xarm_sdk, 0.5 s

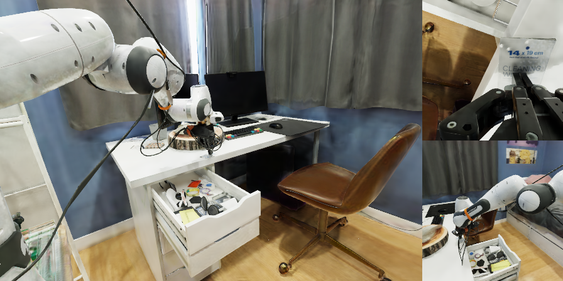R 725 424 19, 20 14 -97, -32 95 7, 0. Camera 138 -388 369, 57 77 -28, 79 -61 -6
arm.set_servo_cartesian([724.9, 423.9, 19.4, 176.0, 13.7, -162.2])
arm.set_gripper_position(0)

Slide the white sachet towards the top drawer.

arm.set_servo_cartesian([727.9, 432.2, 14.3, 176.4, 14.1, -163.6])
